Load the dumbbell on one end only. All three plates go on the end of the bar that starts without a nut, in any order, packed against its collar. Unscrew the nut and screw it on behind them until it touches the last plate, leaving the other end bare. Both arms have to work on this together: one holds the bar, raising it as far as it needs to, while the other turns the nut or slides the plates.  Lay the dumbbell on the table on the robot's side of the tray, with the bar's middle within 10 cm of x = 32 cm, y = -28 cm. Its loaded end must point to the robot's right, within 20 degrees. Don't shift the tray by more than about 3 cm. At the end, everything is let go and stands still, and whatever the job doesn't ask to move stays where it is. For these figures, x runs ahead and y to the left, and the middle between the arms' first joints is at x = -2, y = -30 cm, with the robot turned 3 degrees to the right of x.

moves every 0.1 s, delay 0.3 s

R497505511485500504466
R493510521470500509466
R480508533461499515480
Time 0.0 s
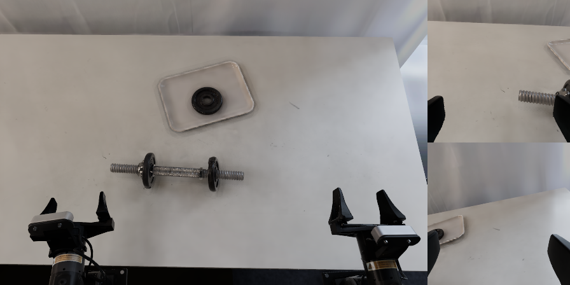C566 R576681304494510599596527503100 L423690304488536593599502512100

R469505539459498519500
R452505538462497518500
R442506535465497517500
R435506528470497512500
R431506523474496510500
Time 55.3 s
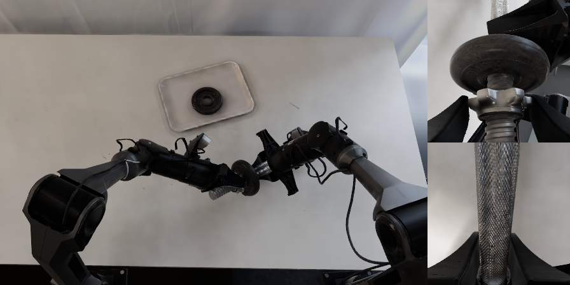C566 R525710326446584498545527415025 L512703314589544487544410491055

hold
hold
hold
hold
L500500501510503507528
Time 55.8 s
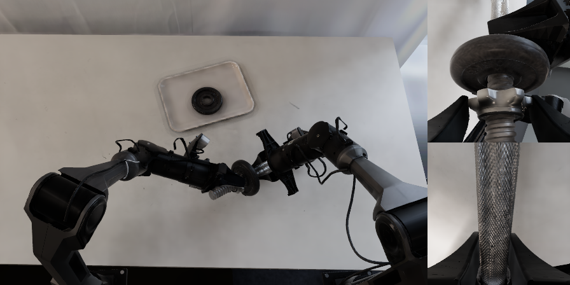C566 R525710326446584498545527415025 L512703315589543487542410493055

L500501501519507513528
L499502502531512521521
L497501503539516526500
L496500505544517529500
L495500507545517530500
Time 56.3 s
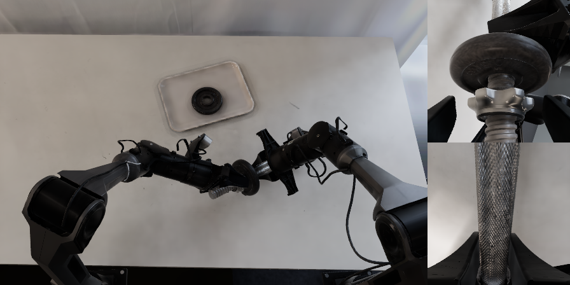C566 R525710326446584498544527414025 L513704314584553489550416479081

L494499509546517530500
L495497511546516529500
L495494513544515526500
L499490514534511517500
L500490513531510514500
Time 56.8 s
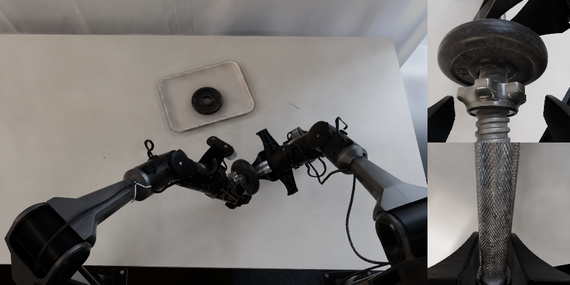C566 R525710326446584498544527414025 L511706312555584507560467427081

L501490510525508510500
L502490508528510513500
L504489508524510509500
L504489507529512513500
L502491506535515519500
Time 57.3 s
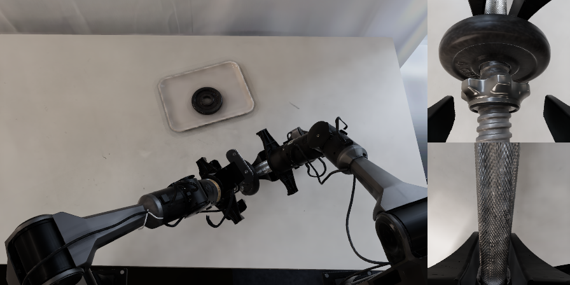C566 R525710326446584498544527414025 L509707315535587534550514414081

L502492506541517524500
L502492507544519526500
L502491507544519527500
L503490506538517523500
L504490504533515519500
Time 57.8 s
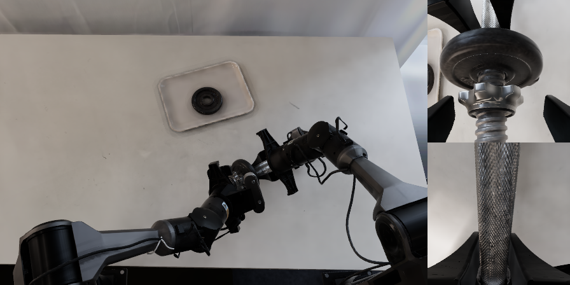C566 R525710326446584498544527414025 L510705316523572565520562424081

L505491503521509510500
L505493502511506504500
L505494501505503500500
L504495500503502499500
L504495500502502499500
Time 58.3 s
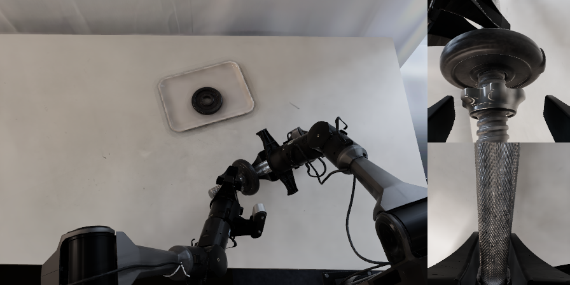C566 R525710326446584498544527414025 L510704318520549585489587452081

L504496500502502499500
L503497500
L502497500
hold
hold
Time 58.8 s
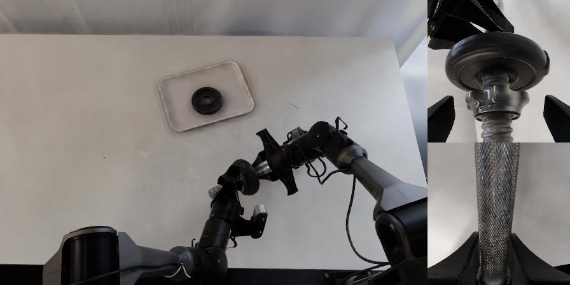C566 R525710326446584498544527414025 L510703318522547585489588454081

hold
L500500500500500500460
L500500500500500499460
L500500500490496493462
L500501499481492487478
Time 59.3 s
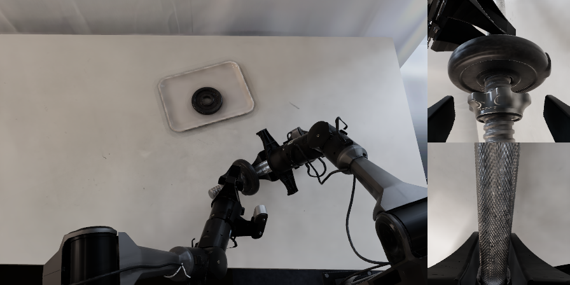C566 R525710326446584498544527414025 L511703318522547585489588454068

L501502498469488479478
L502502497462485473478
L503502496458484471490
L503502496457483470490
L503501496457483470490
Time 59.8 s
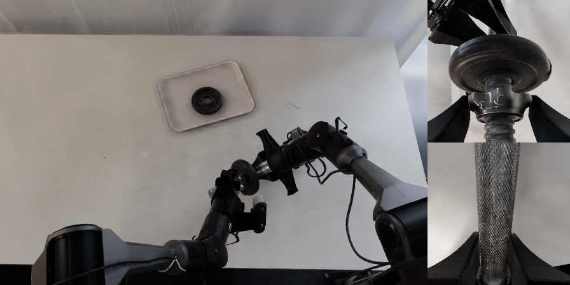C566 R525710326446584498544527414025 L510703317523564574510574433053

L503501496460485472490
L504499497471489478490
L503500497474489481490
L502500499480491485490
L502500498475490482490
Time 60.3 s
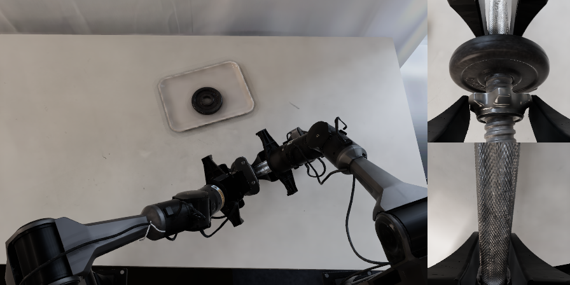C566 R525710326446584498545527414025 L510704316537585538547518414053

L502500499480492486490
L503498498474490481490
L503499499467487477490
L504498498461485472490
L504497498459483470490
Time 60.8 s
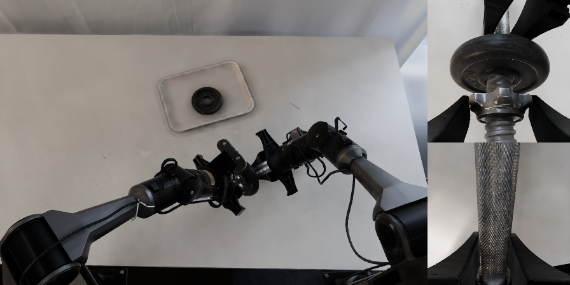C566 R525710326446584498545527415025 L511704316551584518559481422053

L504497499459483470490
L504497499459482470490
L503497500464484474490
L502497502469486478490
L502498502481492486490
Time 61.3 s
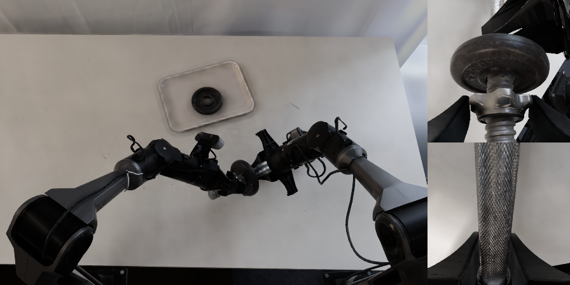C566 R525710326446584498545527415025 L511703315578561492555425464053

L501499502491495492490
L501500502497497497490
L501500502
L501500502
L501500502
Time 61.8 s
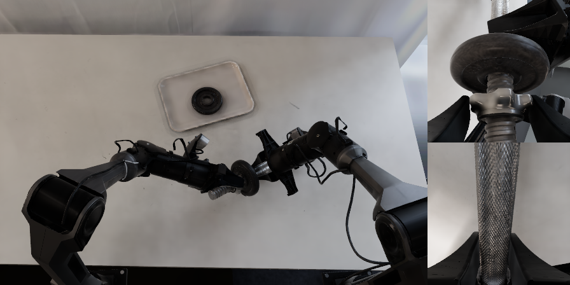C566 R525710326446584498545527415025 L512703314589544488543410492053

L501500502
hold
hold
hold
hold
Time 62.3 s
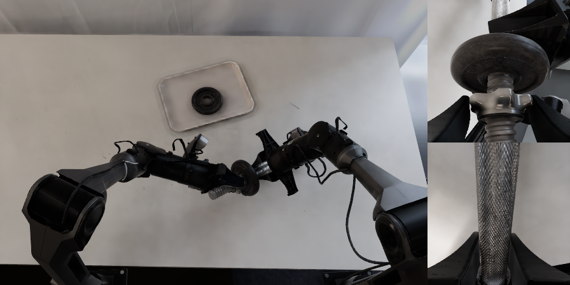C566 R525710326446584498545527415025 L512703314589543488543410494053

L500501501510504506530
L499501501519508513530
L499502502532513521522
L497500505540516526500
L496499507544516529500
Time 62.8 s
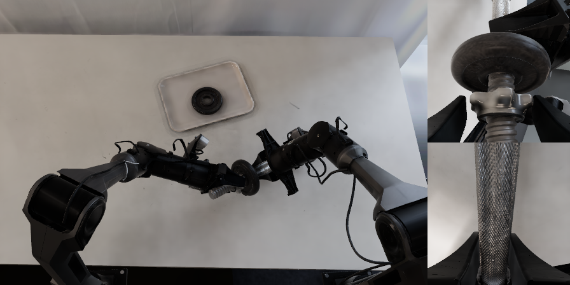C566 R525710326446584498544527414025 L512704314587547488546412488078

L495499509545516529500
L495498511546515529500
L496496514546515528500
L497493515544514525500
L500488517534510516500
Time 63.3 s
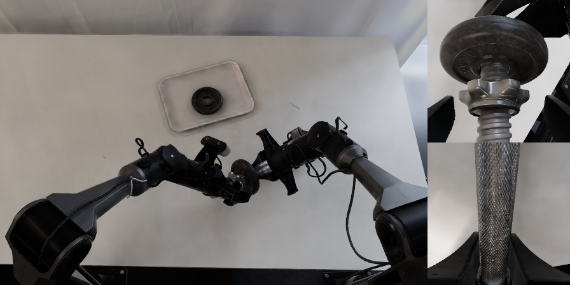C566 R525710326446584498544527414025 L511706312565576499560448439081

L502487515531509513500
L504487512525508508500
L504488509528510511500
L506487509524509508500
L507487508529512512500
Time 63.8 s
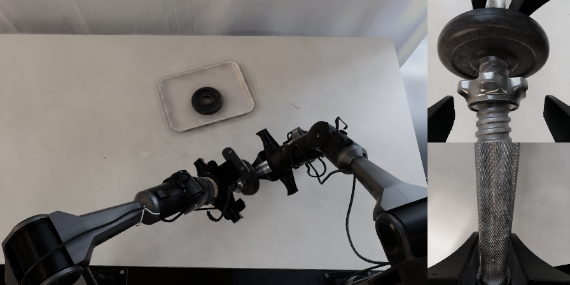C566 R525710326446584498544527414025 L508707314537588529552507415081

L505489507535514518500
L503491506541516523500
L504492506543518525500
L504491506543518525500
L504491505538516522500
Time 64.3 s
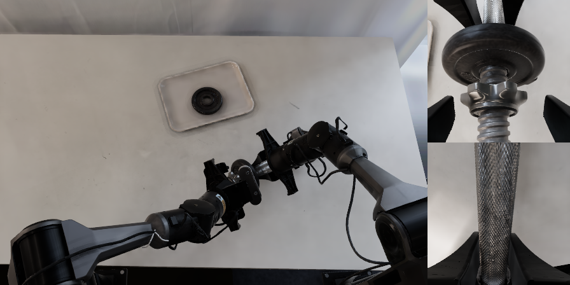C566 R525710326446584498544527414025 L509705316525577558528552419081

L505491504532514518500
L505491503520509509500
L505493501510505503500
L505494501504503499500
L505496500502502498500
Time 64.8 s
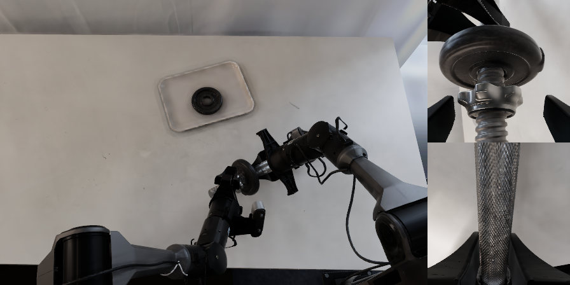C566 R525710326446584498544527414025 L509704317520550584490587451081

L504497500
L504497500
L503498500
L502498500
hold
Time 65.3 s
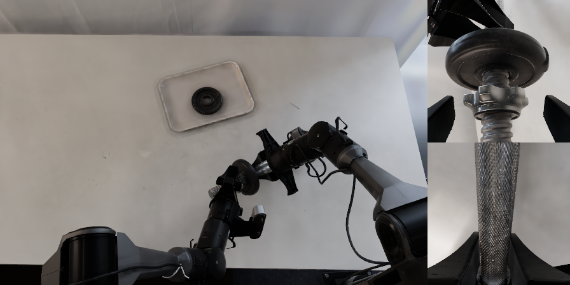C566 R525710326446584498544527414025 L510703317522547585489588454081

hold
hold
L500500500500500500460
L500500500500500500460
L500501499490496494463
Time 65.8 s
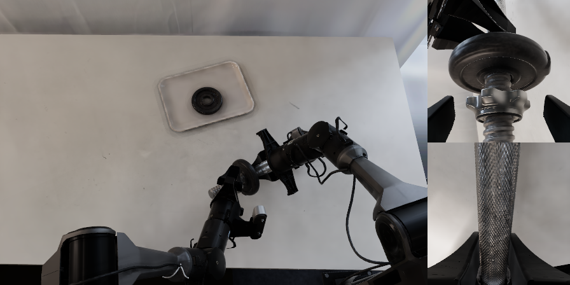C566 R525710326446584498544527414025 L510703317523547586490588454081

L500502499480492487476
L501502498469488479476
L502502497462485474476
L503502496458484471490
L503502496457483470490
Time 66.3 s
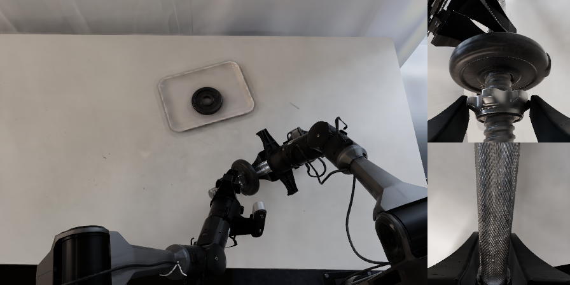C566 R525710326446584498544527414025 L510703317522557579502581441055

L503501496457483470490
L503501495460485472490
L503500497471489479490
L502500497474489481490
L502499499480491485490
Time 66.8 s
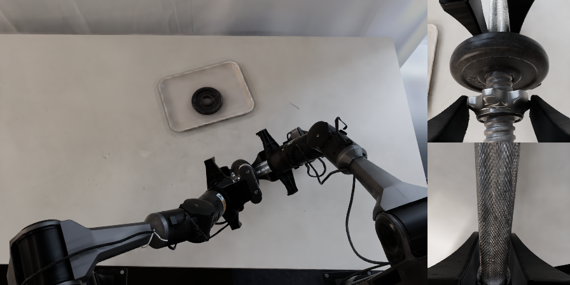C566 R525710326446584498544527414025 L510704316534583544543528414055

L501500497476490483490
L502500498480492485490
L503499498474490481490
L503498498467487477490
L504498498461485472490
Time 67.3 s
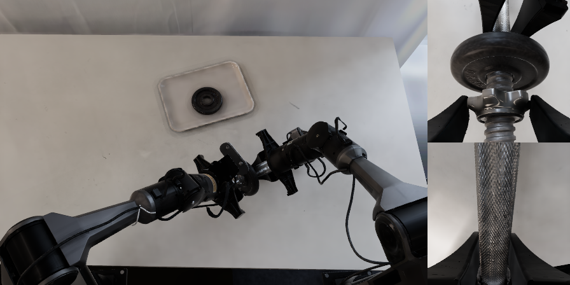C566 R525710326446584498545527415025 L510704315548585522558488419055

L504497498459484470490
L504497498459483469490
L504497499459483470490
L503497500464485474490
L502497501470487478490
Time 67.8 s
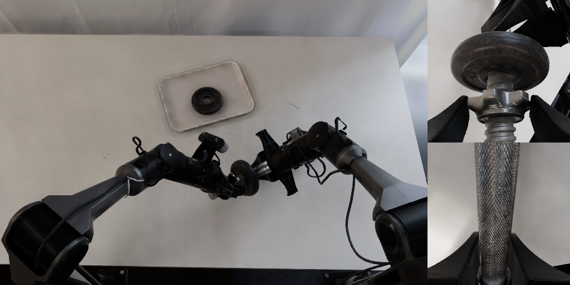C566 R525710326446584498545527415025 L511704314573568495559434453055

L502498502482491486490
L501499502491495493490
L501500502497498497490
L501500502
L501500502
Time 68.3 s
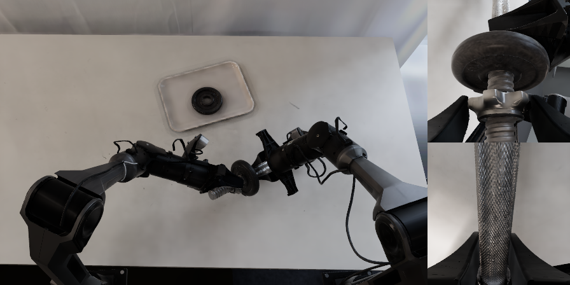C566 R525710326446584498545527415025 L511703314589544488543410493055

L501500502
L501500502
hold
hold
hold
